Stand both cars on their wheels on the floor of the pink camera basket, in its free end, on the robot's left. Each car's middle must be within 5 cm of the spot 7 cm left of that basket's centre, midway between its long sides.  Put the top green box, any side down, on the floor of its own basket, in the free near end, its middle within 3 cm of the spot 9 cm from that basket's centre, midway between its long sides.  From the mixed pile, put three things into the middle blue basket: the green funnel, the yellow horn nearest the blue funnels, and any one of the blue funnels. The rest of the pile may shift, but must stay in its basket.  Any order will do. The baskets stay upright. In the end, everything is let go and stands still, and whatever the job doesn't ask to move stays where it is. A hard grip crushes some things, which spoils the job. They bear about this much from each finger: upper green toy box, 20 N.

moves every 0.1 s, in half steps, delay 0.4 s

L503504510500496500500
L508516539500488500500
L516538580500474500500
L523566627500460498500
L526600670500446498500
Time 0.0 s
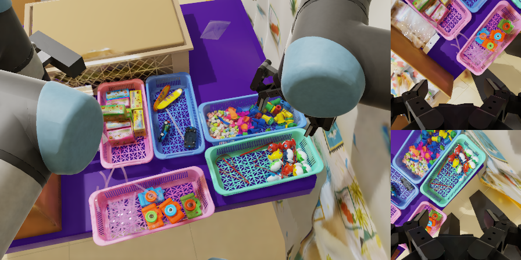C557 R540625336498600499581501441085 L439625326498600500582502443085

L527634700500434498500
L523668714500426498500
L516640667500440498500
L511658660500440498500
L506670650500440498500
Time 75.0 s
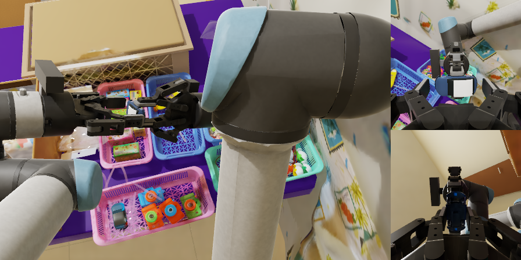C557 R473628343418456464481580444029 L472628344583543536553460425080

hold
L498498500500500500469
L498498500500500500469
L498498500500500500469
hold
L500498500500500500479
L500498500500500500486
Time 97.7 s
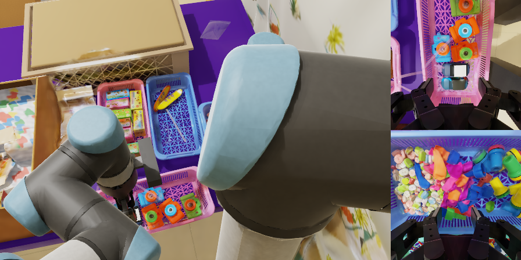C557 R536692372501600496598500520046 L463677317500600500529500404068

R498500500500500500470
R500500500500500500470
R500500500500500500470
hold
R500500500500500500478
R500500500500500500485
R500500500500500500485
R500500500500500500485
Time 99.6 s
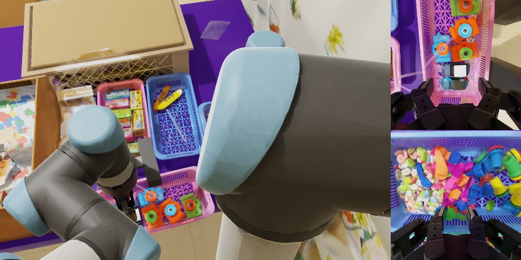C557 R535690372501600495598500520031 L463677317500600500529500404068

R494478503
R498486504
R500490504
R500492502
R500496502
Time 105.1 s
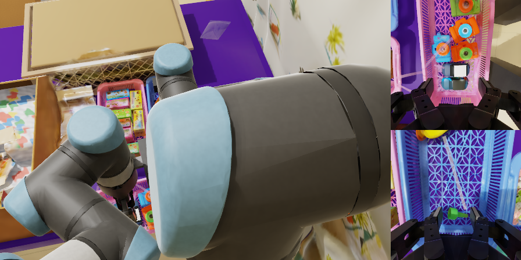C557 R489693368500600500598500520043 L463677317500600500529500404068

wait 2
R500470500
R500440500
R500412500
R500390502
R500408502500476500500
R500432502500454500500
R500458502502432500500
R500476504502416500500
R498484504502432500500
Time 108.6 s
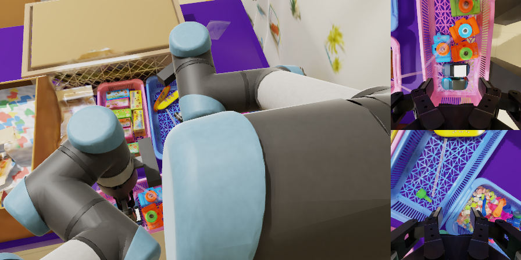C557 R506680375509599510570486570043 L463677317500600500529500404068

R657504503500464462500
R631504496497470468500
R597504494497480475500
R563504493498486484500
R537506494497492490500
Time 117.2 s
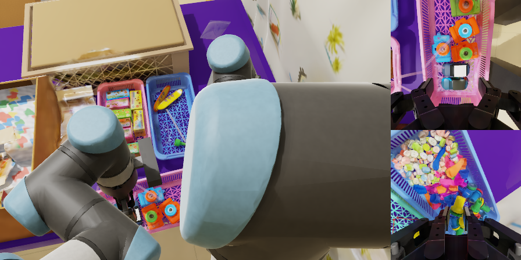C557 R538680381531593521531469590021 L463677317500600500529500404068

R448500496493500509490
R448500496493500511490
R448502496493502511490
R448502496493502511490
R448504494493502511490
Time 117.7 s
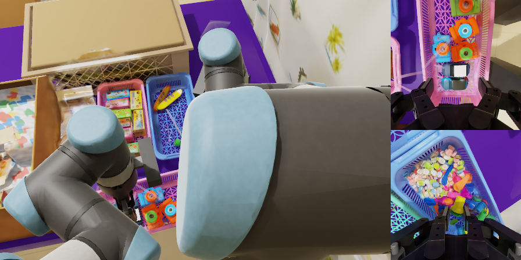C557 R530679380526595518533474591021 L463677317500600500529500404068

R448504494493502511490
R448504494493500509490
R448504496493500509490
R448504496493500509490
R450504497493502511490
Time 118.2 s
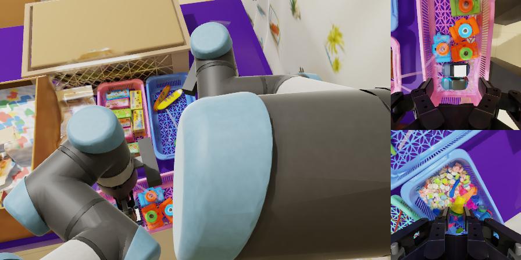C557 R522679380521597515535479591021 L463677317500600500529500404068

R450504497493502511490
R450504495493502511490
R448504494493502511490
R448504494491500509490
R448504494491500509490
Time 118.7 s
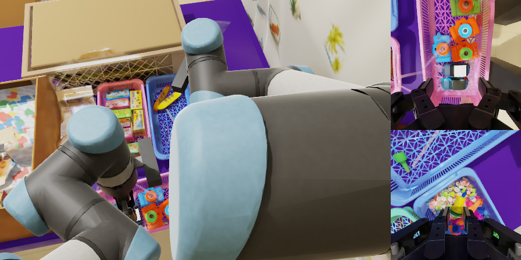C557 R515679379516598511536483592021 L463677317500600500529500404068

R450506497491500509490
R452506497493502509490
R460506496493502507490
R464504496495502508490
R466504496495500508490
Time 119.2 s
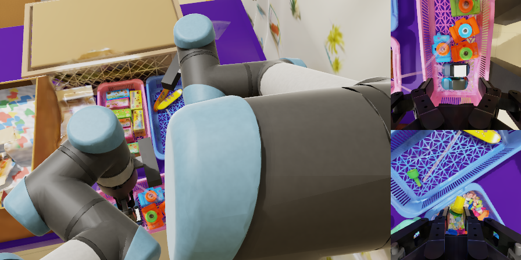C557 R507679379511599508538488592021 L463677317500600500529500404068

R468504497495500508490
R468504497495500508490
R470504497495500506490
R474504497495500506490
R476504497495500506490
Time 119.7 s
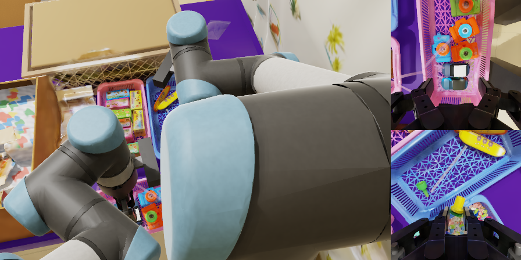C557 R501679379507600505539492592021 L463677317500600500529500404068

R478504498496500504490
R480504498
R482504498496502504490
R484504496
R486506497
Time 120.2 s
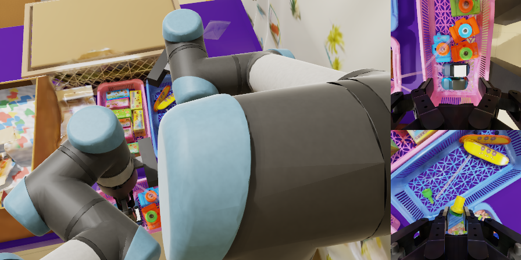C557 R497679378504600503539495592021 L463677317500600500529500404068

R486506497
R488506497498500504490
R488504499
R490504499
R490504499
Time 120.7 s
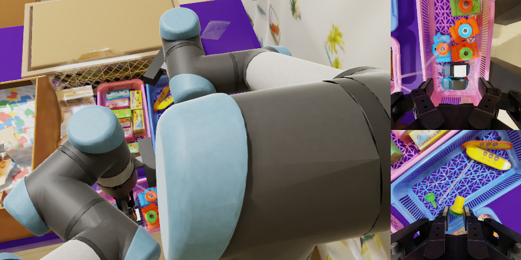C557 R495679378503600502539497592021 L463677317500600500529500404068

R490504499
R490504497498500502490
R490504497
R490504497
R490504497496500502490
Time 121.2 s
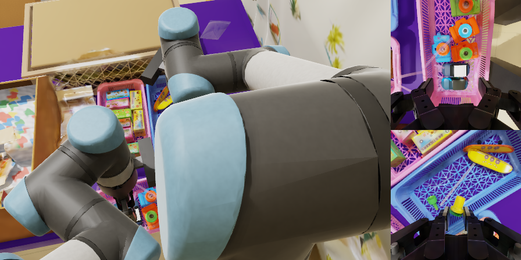C557 R493679378502600502539498592021 L463677317500600500529500404068

R490506497
R490506499
R494506499
R496504500
R496504498
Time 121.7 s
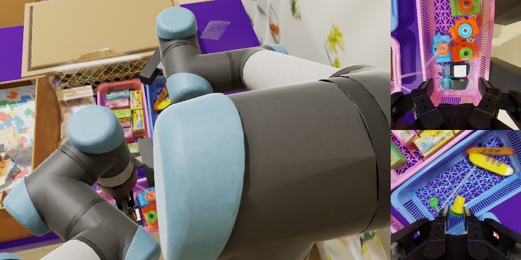C557 R492679378501600501539498592021 L463677317500600500529500404068

R498504498
R498504498
R498504498
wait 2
R500528502
R500574502
R502598500
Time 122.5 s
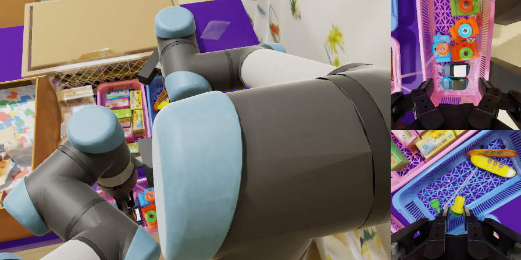C557 R491679378501600500539500592021 L463677317500600500529500404068

R502586498
R502562498
R502536496
R502520498
R502510498
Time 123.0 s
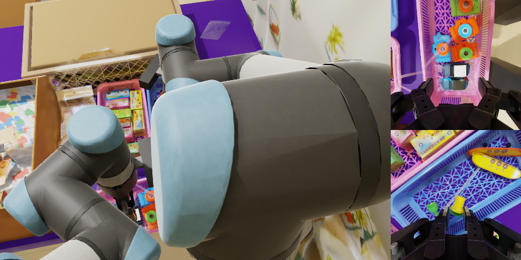C557 R491686378501600500539500592021 L463677317500600500529500404068

R502506498
hold
hold
hold
hold
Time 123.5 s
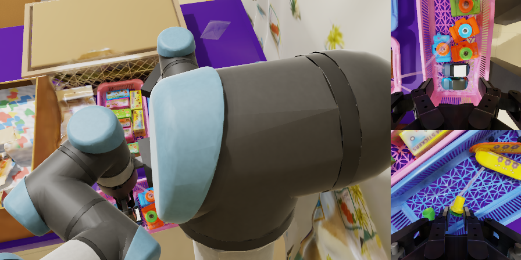C557 R491692378501600500539500592021 L463677317500600500529500404068

R500498500500500502514
R500498500500500502511
R500498500500500502511
R500498502500500500511
R500496502502500500511
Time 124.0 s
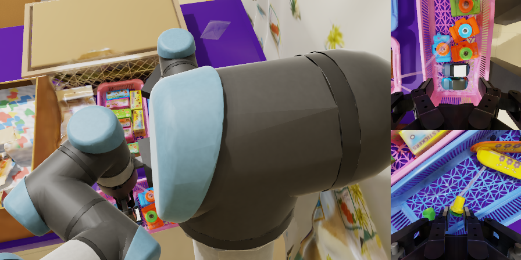C557 R491692378501600500539500592021 L463677317500600500529500404068

hold
hold
hold
hold
hold
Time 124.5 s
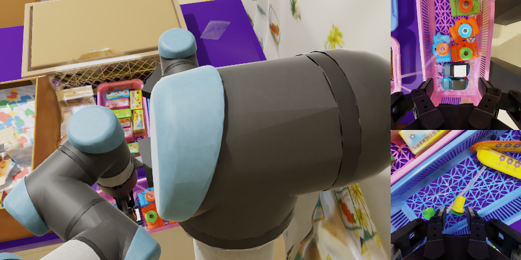C557 R491692378500600500539500592032 L463677317500600500529500404068

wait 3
R500472498
R500442498
R500414498
R500392500
R498412502500472500500
R498436502500444500500
R498462502500418500500
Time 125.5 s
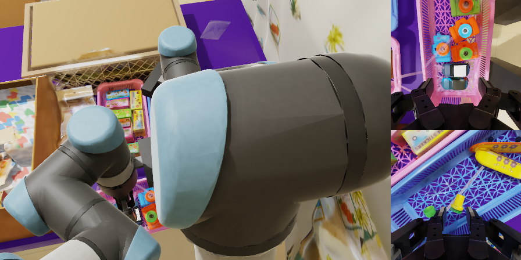C557 R491689378500600500539500592032 L463677317500600500529500404068

R500480502500400500500
R500488502500420500500
R500494502500442500500
R500496502500468500500
R500496504500484500500
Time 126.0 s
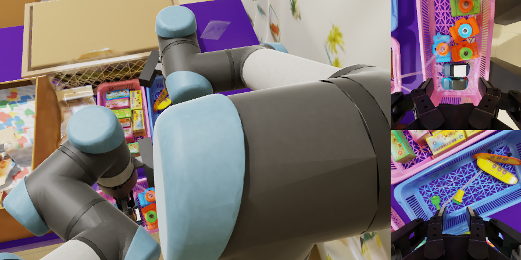C557 R491678378500600500522500598032 L463677317500600500529500404068

R500496504500492500500
R500496504
R500498502
hold
hold
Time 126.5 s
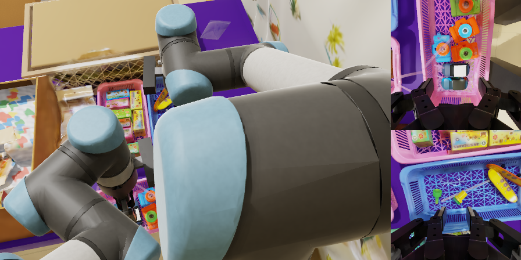C557 R491677377500600500493500600032 L463677317500600500529500404068

hold
R506500503
R523502511502494500500
R550504521506484499500
R583506533510474497500
R616508543515464494500
R644508546517456490500
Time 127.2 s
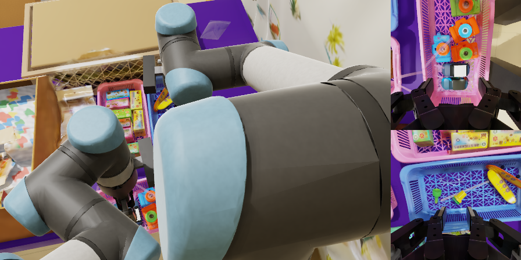C557 R491677378500600500491500600032 L463677317500600500529500404068

R664508546517450488500
R677506541518446484500
R681506534518446482500
R676504525516448480500
R661504517512454479500
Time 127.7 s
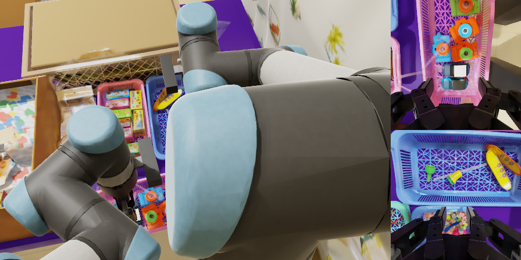C557 R504677383502600506477494597032 L463677317500600500529500404068

R636502509510462481500
R602502503506472485500
R566502499503482490500
R538502498503490494500
R521502496500494496500
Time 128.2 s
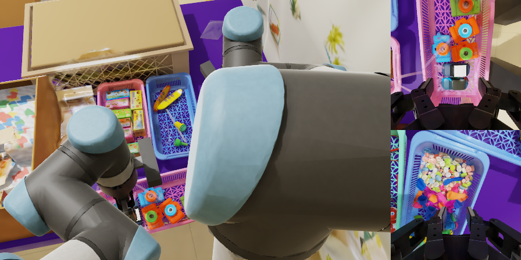C557 R530678389508598516451490587032 L463677317500600500529500404068

R510502497
R506502497
R504502496
R502502496
hold
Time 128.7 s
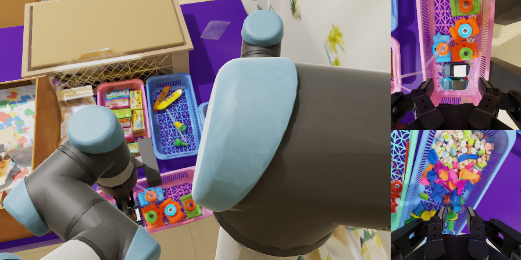C557 R540678389511598519442491581032 L463677317500600500529500404068

hold
hold
hold
hold
R500508502
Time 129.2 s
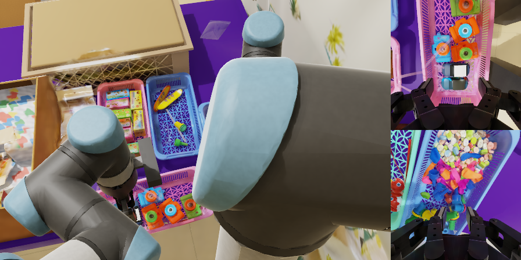C557 R540678389512597519441491581032 L463677317500600500529500404068

R500516504
R498524504500502502500
R498530504
R498532502
R498532502
R498532502
R498526502
R500524502
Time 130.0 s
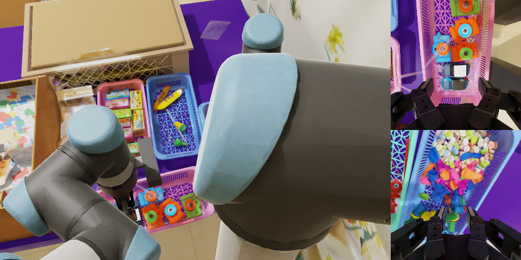C557 R540680389512597519442491581032 L463677317500600500529500404068

R500522502
R500522502
R500522502
R500520502
R500520502
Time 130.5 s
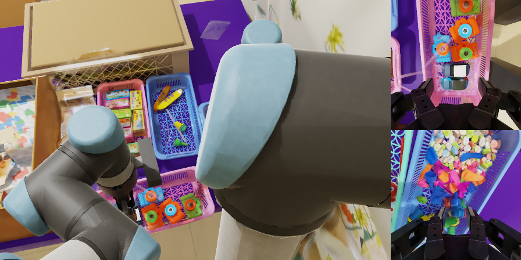C557 R540684390511597519442491581032 L463677317500600500529500404068

R500518502
R500518502
R500516502
R500514500
R500514500
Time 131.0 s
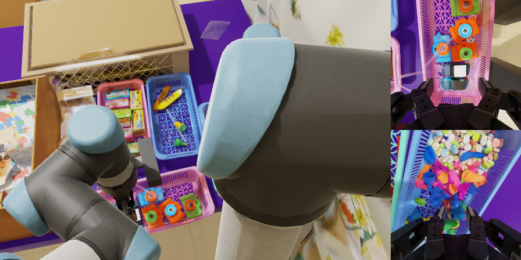C557 R541686390511597519442491581032 L463677317500600500529500404068

R500514500
R500514500
R500514502
R500514502
R500514502
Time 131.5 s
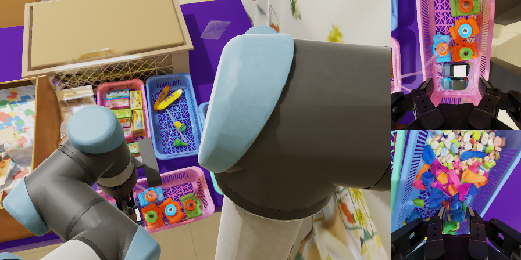C557 R541688390511597519442491581032 L463677317500600500529500404068

R500512502
R500512500
R500512500
R500510500
R500510500
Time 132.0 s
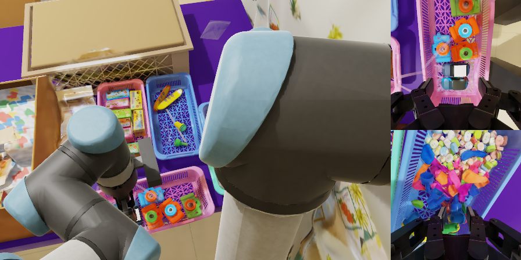C557 R541689391511597519442491581032 L463677317500600500529500404068

R500508500
R498506500
R498506500
R498506500
R498504500
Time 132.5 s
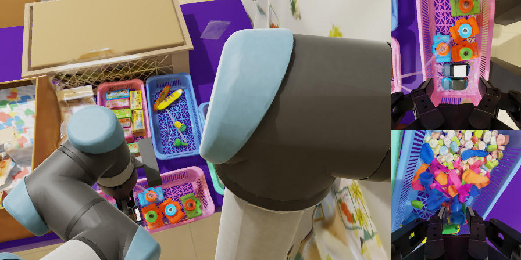C557 R541690391511597519442491581032 L463677317500600500529500404068

hold
hold
hold
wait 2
R500498500500502500470
R500498500500502500470
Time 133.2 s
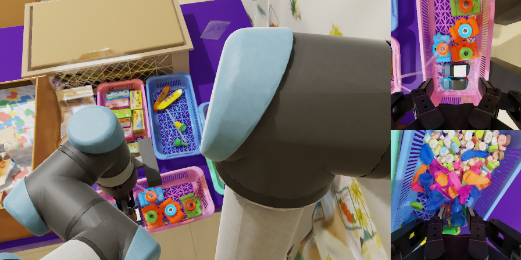C557 R541691391511598519442491581032 L463677317500600500529500404068

R500498500500502500470
hold
R500498502502500500477
R500498502502500500484
R500498502502500500484
R500500500500500500484
